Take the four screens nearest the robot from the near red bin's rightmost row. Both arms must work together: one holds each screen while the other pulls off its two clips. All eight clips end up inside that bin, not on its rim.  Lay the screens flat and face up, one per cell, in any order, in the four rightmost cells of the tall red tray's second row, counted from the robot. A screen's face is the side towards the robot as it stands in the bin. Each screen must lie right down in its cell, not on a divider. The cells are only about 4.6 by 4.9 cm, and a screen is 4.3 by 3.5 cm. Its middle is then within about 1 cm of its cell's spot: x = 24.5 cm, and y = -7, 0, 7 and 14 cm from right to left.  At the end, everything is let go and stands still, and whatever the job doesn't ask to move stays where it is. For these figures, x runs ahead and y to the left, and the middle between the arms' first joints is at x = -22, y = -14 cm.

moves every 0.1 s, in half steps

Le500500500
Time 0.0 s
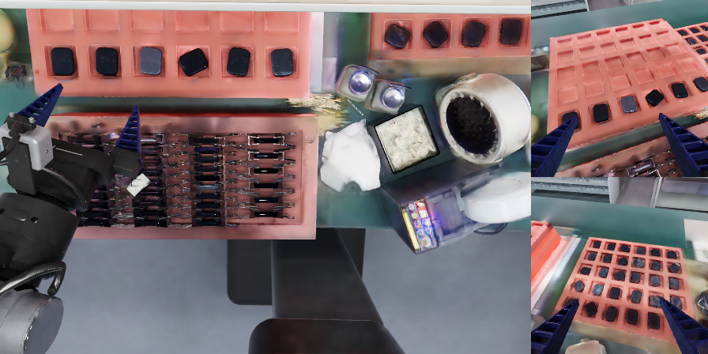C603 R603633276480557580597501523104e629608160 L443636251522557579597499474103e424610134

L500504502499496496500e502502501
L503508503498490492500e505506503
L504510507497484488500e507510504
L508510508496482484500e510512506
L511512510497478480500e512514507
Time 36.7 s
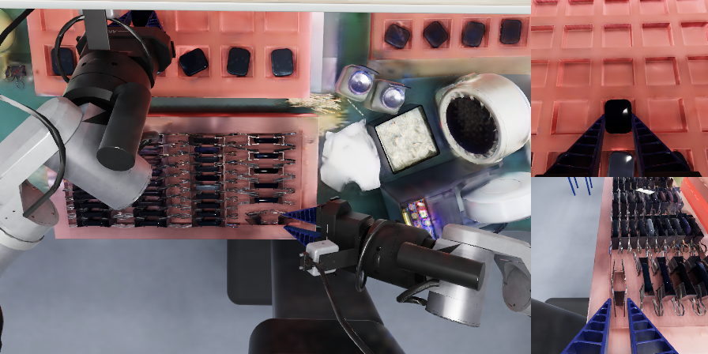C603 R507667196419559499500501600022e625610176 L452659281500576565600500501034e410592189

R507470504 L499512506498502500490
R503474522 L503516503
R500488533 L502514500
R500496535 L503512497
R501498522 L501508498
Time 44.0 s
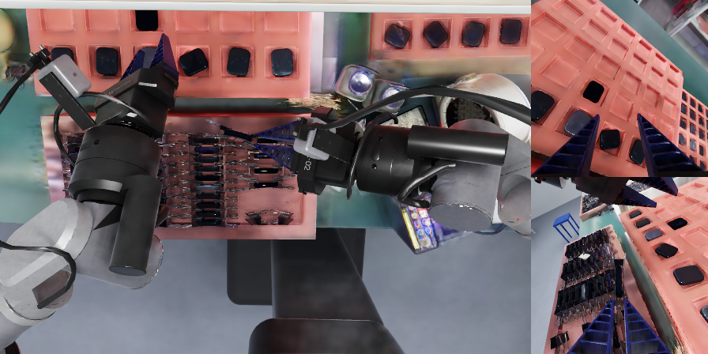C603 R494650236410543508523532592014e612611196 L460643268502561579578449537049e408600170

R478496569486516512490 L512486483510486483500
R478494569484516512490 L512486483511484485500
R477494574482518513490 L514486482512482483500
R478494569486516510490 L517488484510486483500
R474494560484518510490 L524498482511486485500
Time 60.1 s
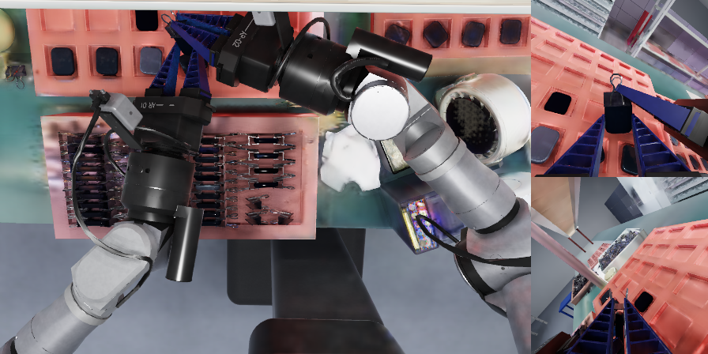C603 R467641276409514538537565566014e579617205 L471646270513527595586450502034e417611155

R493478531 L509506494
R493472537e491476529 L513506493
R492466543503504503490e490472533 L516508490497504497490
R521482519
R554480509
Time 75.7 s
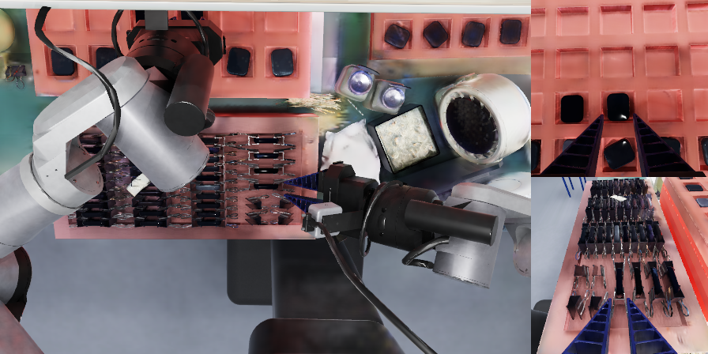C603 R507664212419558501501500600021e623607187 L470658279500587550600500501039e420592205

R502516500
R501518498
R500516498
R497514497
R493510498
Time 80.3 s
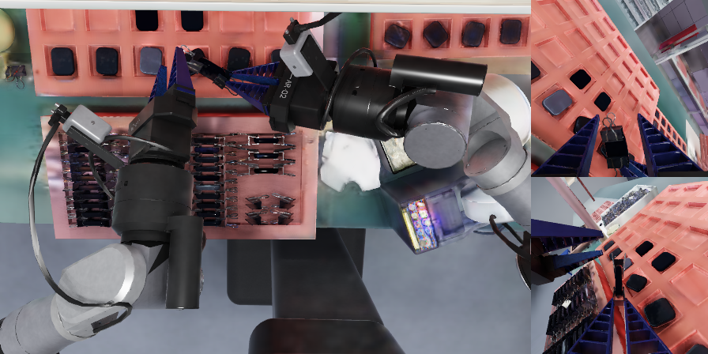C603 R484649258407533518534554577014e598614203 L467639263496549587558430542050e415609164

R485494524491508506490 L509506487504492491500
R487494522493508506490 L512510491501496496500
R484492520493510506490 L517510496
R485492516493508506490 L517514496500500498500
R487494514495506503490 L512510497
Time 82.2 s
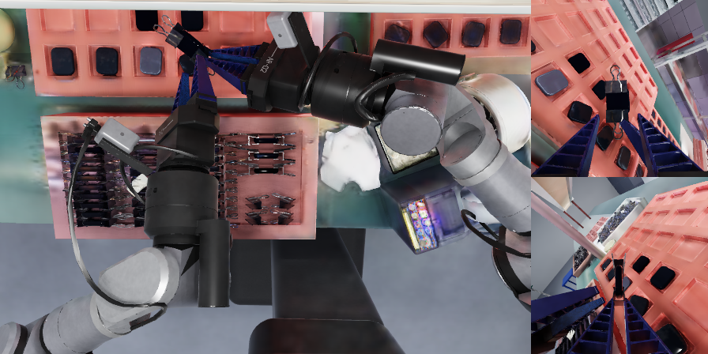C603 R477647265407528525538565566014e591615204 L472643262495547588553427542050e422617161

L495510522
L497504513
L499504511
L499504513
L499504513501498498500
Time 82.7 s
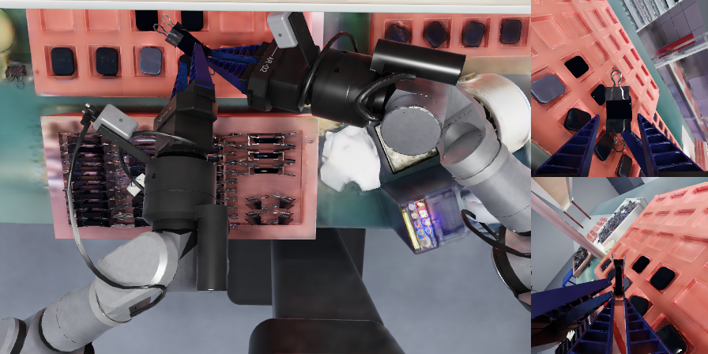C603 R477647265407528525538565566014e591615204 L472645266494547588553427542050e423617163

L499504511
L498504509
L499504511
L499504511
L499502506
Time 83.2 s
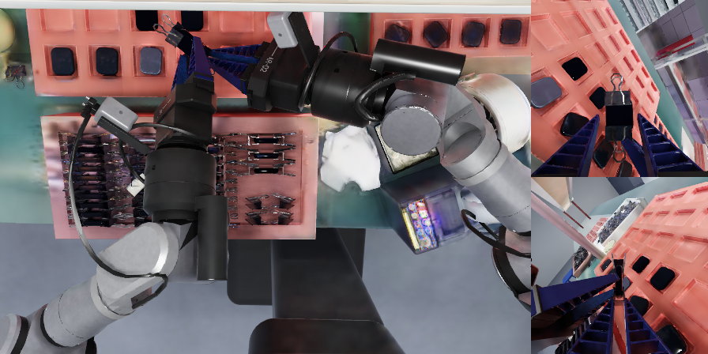C603 R477647265407528525538565566014e591615204 L471646268494547588553426542050e423617164

hold
hold
hold
L500498500500500498470
L500498500500500498470
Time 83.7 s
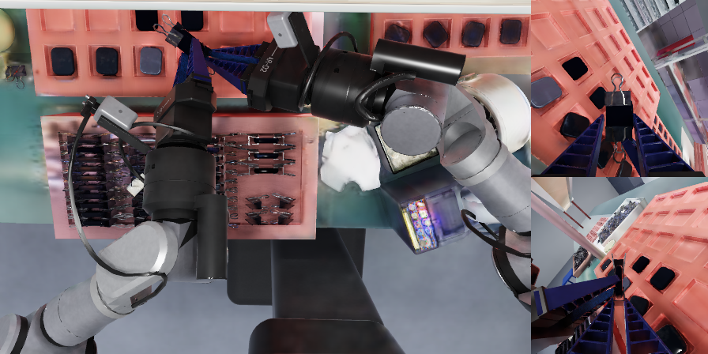C603 R477647265407528525538565566014e591615204 L471646268494547588552426543036e423617164

L500498500500500500482
L500500500500500500487
L500500500500500500487
L500500500500500500487
R505502495
R510502491498502500490
R515504486496504499490
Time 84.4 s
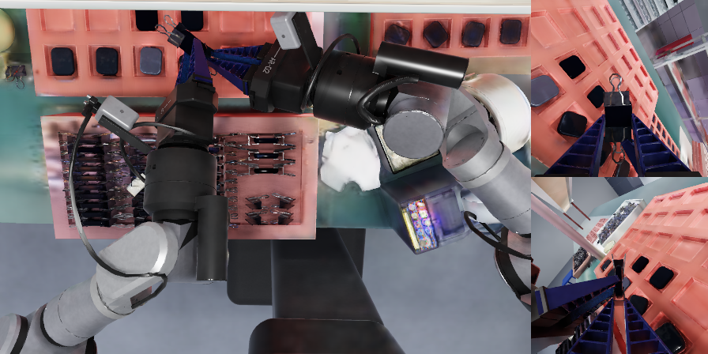C603 R479646265408528527539565565014e592616203 L473646268496547588552425542034e423617164

R516508482 L494502499
R519510479497502497490 L488502501
R520512474 L482502502
R523514470 L477502506499494504490
R527518467 L473504507499494506490
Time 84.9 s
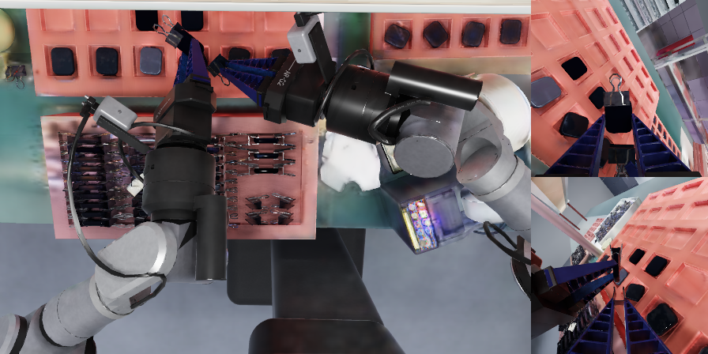C603 R484647261409530528541565564014e599615201 L471646268494547588552426543034e423617164

R526512465509490494490
R527510460518480487490
R523510453521476485490
R518508448523476484490
R509508438523476484490 L500500500504508507490
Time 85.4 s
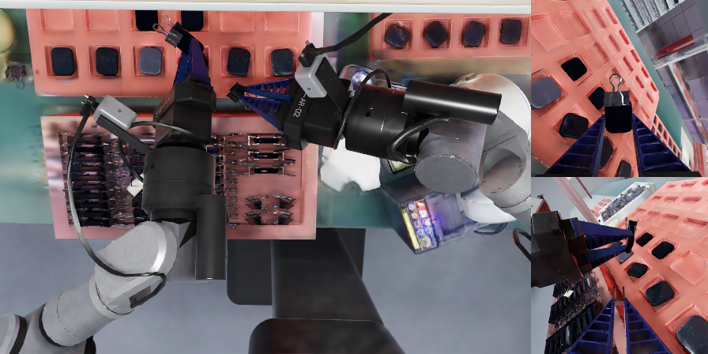C603 R490649250409536519535548580014e606613199 L471646268495546589553426541034e423617164

R506510431523476484490 L502500500508514515490
R505510427521474485490 L500504498508516517490
R507510426521474485490 L502506500508516517490
R505510427523476484490e514500488 L500504500509516518490
R504510425521476486490e511502485 L502504500509518518490
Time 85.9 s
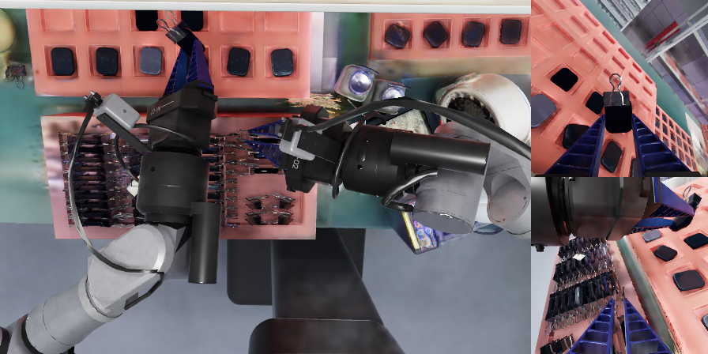C603 R492651234412546508521524595014e611611198 L472646269502538592569433526034e418613162

R506510422521476486490 L502504500511516518490
R508512426523476484490 L500504498510516516490
R506512422521476485490 L501506498508516517490
R507516426519478485490 L500504500508516517490
R504510450510486491490 L502504500504510509490
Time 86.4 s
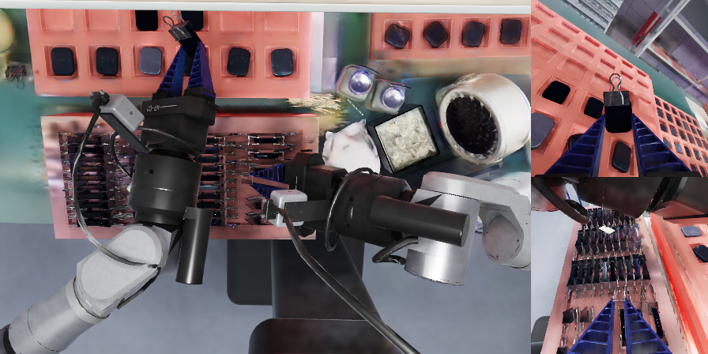C603 R493654217417556502504503600014e612611196 L472646269511531595581443510034e414609160

R502522467503492495490 L498504499504508509490
R503534472503494495490 L502500500504510509490
R503536470501496498490 L500504498504508509490
R501528477501496498490 L500500500504506507490
R502526483
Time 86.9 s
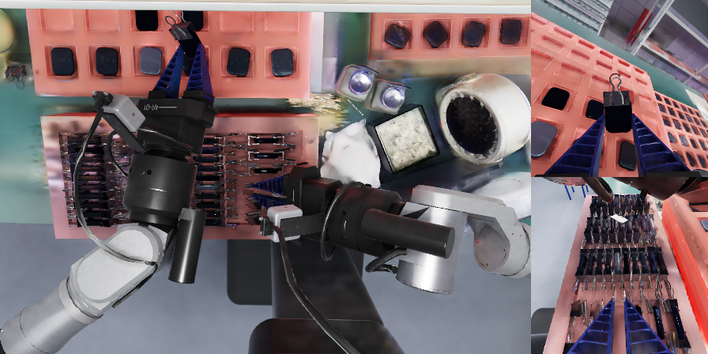C603 R493660212419558500500499600014e612613193 L472647269515528595586448502034e413607160

R501522489
R502520491
R501516494
R501514494
R501514494
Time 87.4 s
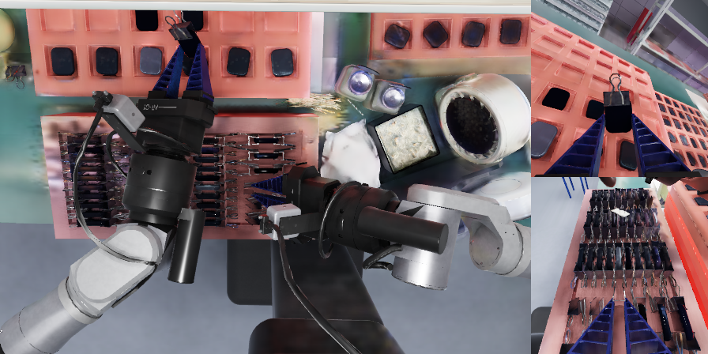C603 R493664211419559500500499600014e612614192 L472647269515528595586448502034e413607160

R502516491
R502514493
R501510494
R501506494e500506490
R501504494
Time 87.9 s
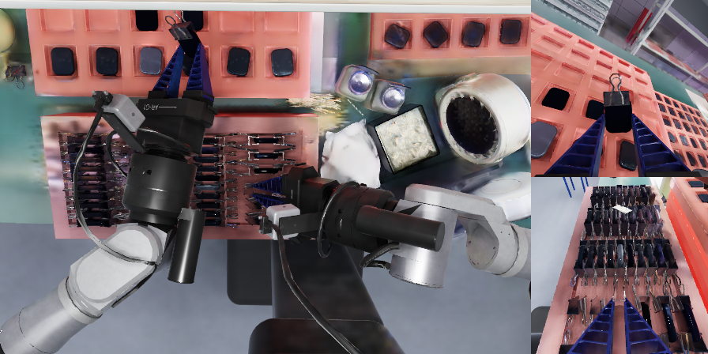C603 R493665210419559500499499600014e611615191 L472647269515528595586448502034e413607160

R501502498
hold
R501502496
R501502498
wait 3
R500502498500500500514
R500502500500500500513
R500500500500500500509
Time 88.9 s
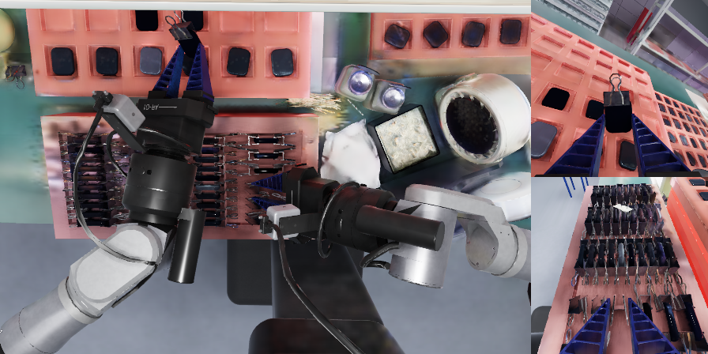C603 R493666210419559500499500600025e611615191 L472647269515528595586448502034e413607160

hold
hold
hold
R502474501
R505450503
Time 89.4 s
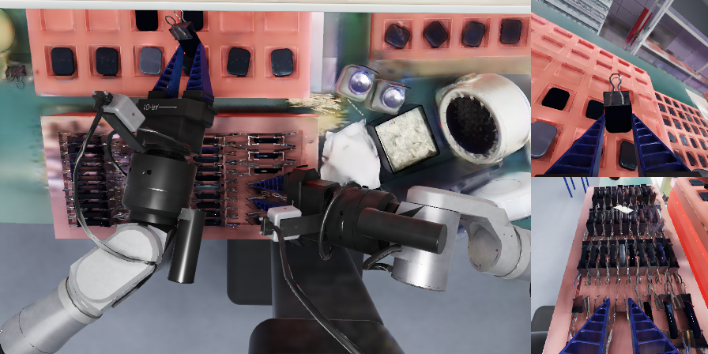C603 R494663210419559499500501600025e612614191 L472647269515528595586448502034e413607160

R499438529494508510500
R494442551488516517500
R492460570486522518500
R492476574484522518500
R494488549489514513500
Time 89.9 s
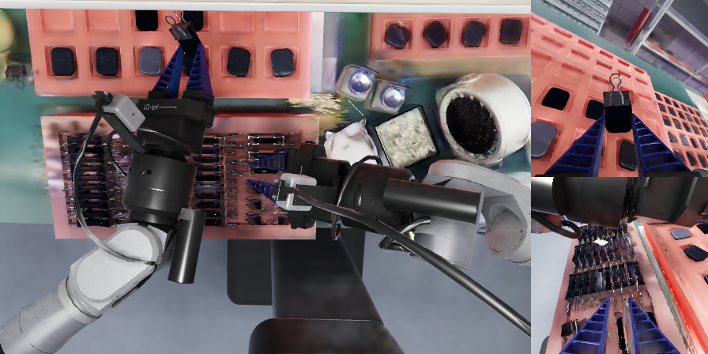C603 R492652222412547505513514598025e613612193 L472647269515528595586448502034e413607160

R494488551489516513500
R489482563484520518500
R496490550489516513500
R496490550488516511500
R491482562484520518500
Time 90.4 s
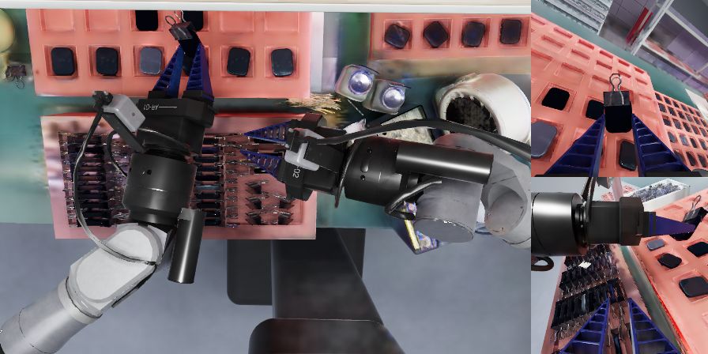C603 R490648235408536513524529593025e611613194 L472647269515528595586448502034e413607160

R494488549489514513500
R495490548488514511500
R491482564484520518500e472520495
R494486551489516513500e478518493
R497492548487516514500
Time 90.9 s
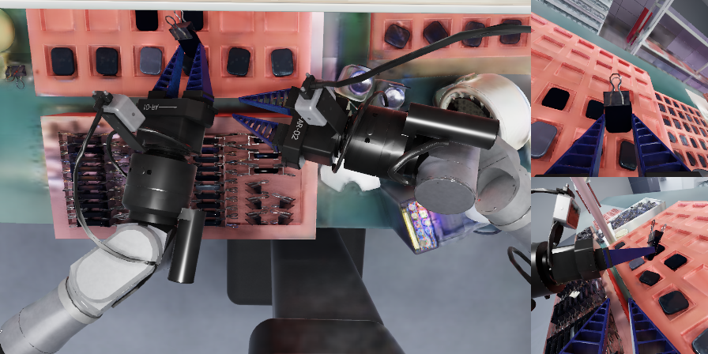C603 R488644248406526522532543584025e606617193 L472647269515528595586448502034e413607160

R493484562484520518500
R496490550488516511500
R493490547488514511500
R489484563486518518500
R492488551489514513500
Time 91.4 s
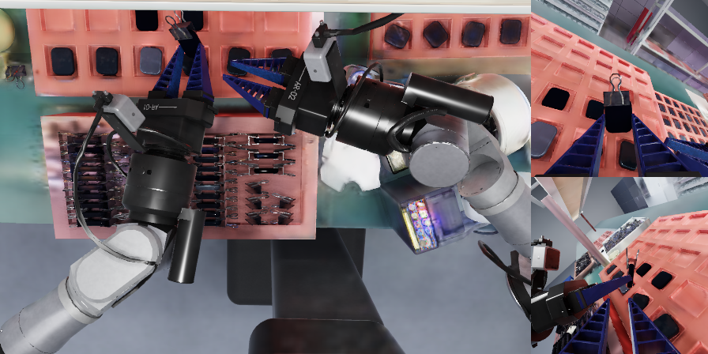C603 R485641261407517533536558573025e599620194 L472647269515528595586448502034e413607160

R481494548490512509500
R466492554490512511500
R469492543494510510500
R473500531497506505500
R469504524
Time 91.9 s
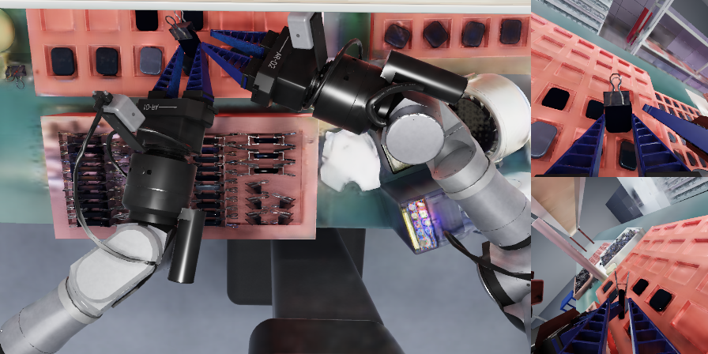C603 R478640271409512539537565567025e589621197 L472647269515528595586448502034e413607160

R470502520
R482502513
R486500510
R484502510
R484500510
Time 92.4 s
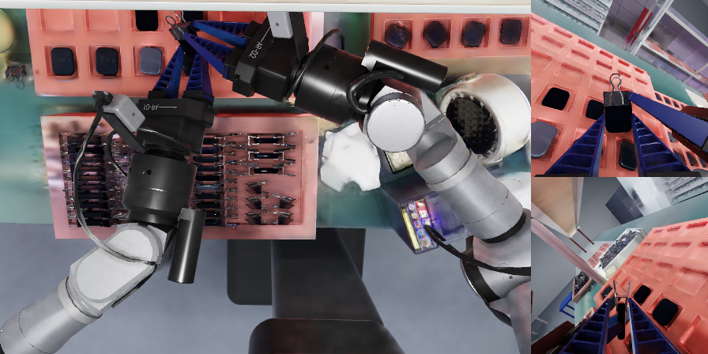C603 R472641273409512539537565567025e583620200 L472647269515528595586448502034e413607160

R488500509e496488517
R487500507e500488518
R487506505
R489504505
R491502504
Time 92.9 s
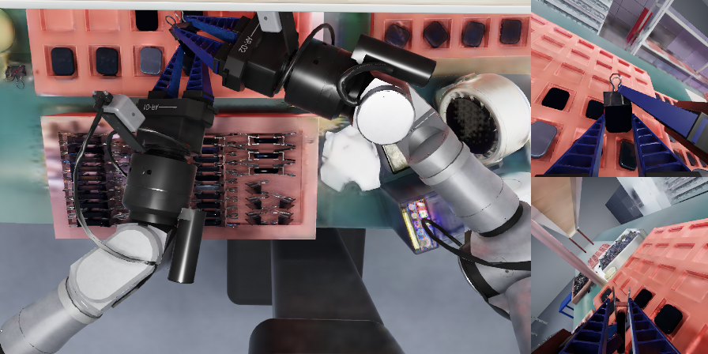C603 R469641275409512539537565567025e581618203 L472647269515528595586448502034e413607160

R495500503
hold
hold
hold
R500498502500502500482
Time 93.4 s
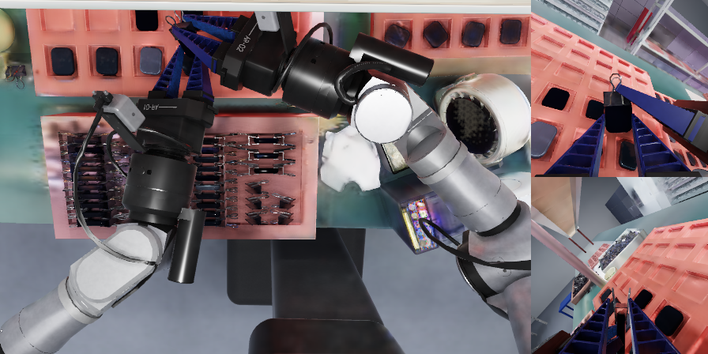C603 R469641275409512539537565566021e580618203 L472647269515528595586448502034e413607160

R500498502500502500482
R500500498500500500491
R497498497500498500494
R497498497500500500494
R498498499500500500494
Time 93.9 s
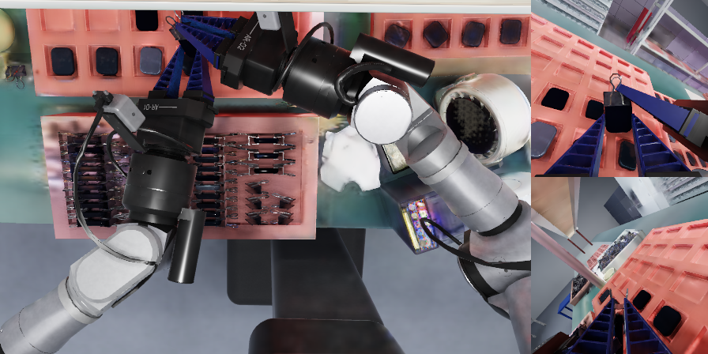C603 R469642276409513540538565566014e581618203 L472646269515528595586448502034e413607160

R497494503
R494490508
R491488515
R492484516
R491480523 L505502497
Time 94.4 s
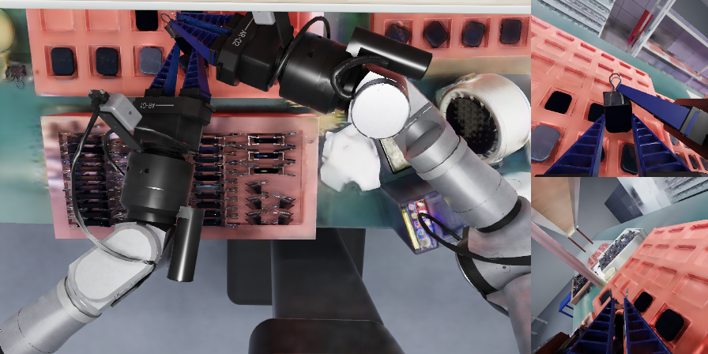C603 R467641277409514538537565566014e579616205 L471646269513528595586449503034e413607160

R491476529 L509504496
R493470537e491474529 L513506493
R492464543e492472533 L518508489497504497490
R524460539504506501490 L521512486495506497490
R557458529 L518510487497504497490
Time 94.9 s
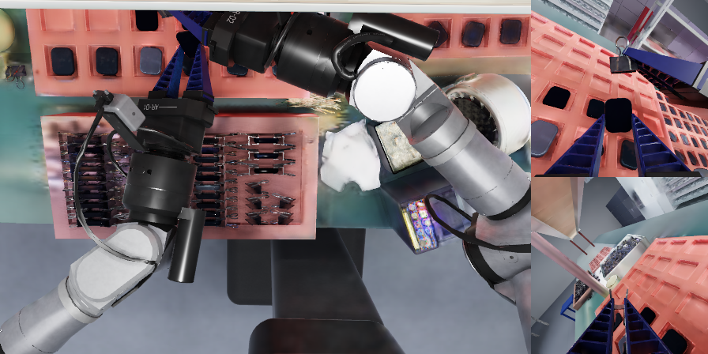C603 R469633283409512539537565566014e580612210 L472647269515529595586449502034e413607160

R550488512 L500496502
R548500494503496497490
R564508484506492492490
R563506497504498493490
R542518479508494492490
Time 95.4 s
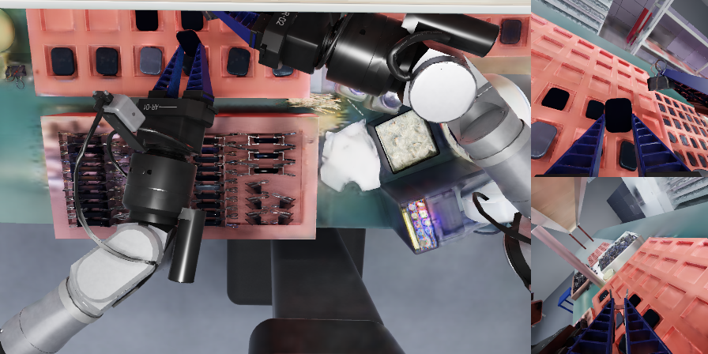C603 R481633280408515535537560571014e592611209 L472647269515528595586449502034e413607160

R538536462513486486490
R542546463511488485490
R537534460513488486490 L507502504493502506490
R535532448515486484490 L513506509486504512490
R529530450511486485490 L515500511489506513490
